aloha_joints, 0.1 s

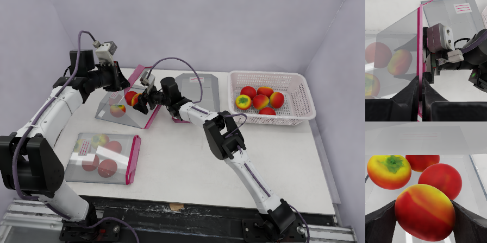R joints 37 159 130 16 -35 -6, 518 196 75, 31 94 -17, 95 -32 -3, 68. L joints -3 95 84 -21 24 -6, 465 202 242, 74 -45 -50, -34 -89 31, 3. Camera -129 -27 838, 57 3 -82, 1 -100 -3
[-0.057, 1.658, 1.461, -0.370, 0.414, -0.107, 0.04, 0.641, 2.772, 2.276, 0.283, -0.607, -0.105, 0.75]

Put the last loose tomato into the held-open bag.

[-0.057, 1.658, 1.461, -0.370, 0.414, -0.107, 0.00, 0.648, 2.800, 2.297, 0.328, -0.548, -0.102, 0.44]
